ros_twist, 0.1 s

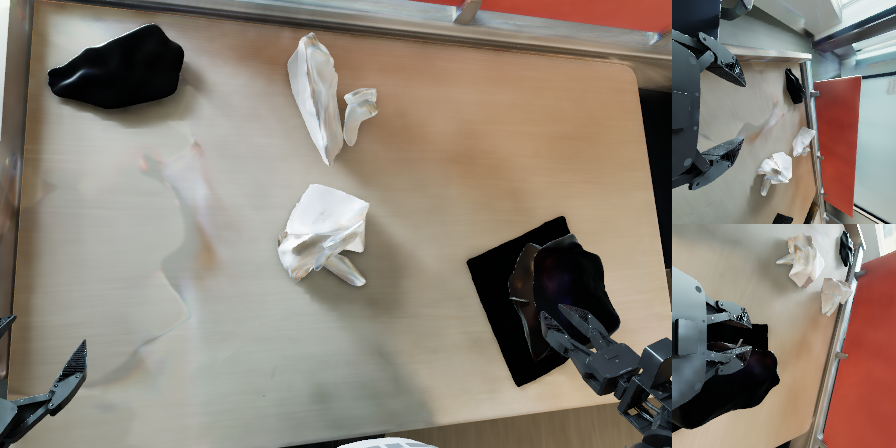R 239 -423 187, 66 12 -74, 28 -96 10, 37. L 273 434 230, 75 -35 -57, -40 -92 4, 92. Camera 306 194 919, 15 -24 -96, -4 -97 24

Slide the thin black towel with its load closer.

right_twist: {linear: {x: -0.037, y: 0.019, z: -0.050}, angular: {x: -0.11, y: 0.20, z: -0.09}}
right_gripper: {position: 0.037}
left_twist: {linear: {x: 0.000, y: 0.000, z: 0.000}, angular: {x: 0.00, y: 0.00, z: 0.00}}
left_gripper: {position: 0.092}
